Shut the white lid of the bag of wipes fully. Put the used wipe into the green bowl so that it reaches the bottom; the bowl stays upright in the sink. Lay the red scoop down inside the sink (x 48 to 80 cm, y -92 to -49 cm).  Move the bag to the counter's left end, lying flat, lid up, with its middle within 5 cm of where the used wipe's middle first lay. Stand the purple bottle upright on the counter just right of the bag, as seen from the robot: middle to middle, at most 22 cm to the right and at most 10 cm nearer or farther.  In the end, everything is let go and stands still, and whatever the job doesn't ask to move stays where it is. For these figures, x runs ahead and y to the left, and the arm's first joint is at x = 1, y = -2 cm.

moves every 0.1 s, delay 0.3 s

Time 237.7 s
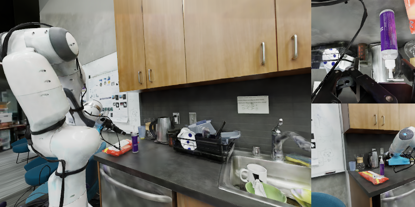C501 R441553475572557540452500588076e407449353

hold
hold
hold
hold
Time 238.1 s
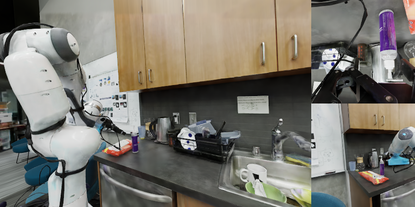C501 R441553475572557539452500588076e408448353

hold
hold
hold
hold
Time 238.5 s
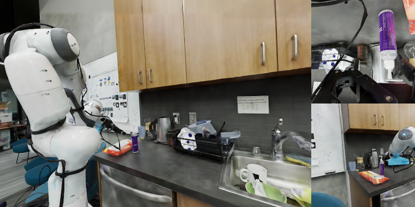C501 R441553475572557539452500588076e408448354

hold
hold
hold
hold
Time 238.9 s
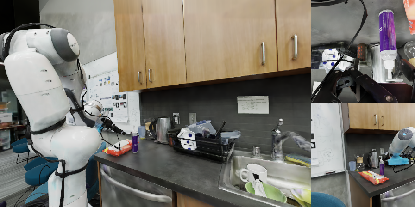C501 R441553475572557539452500588076e408448354

hold
hold
hold
hold
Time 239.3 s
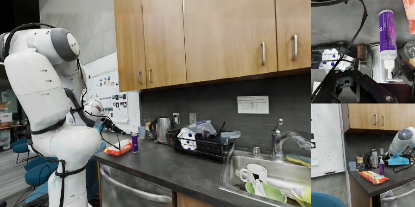C501 R441553475572557539452500588076e408448354

done
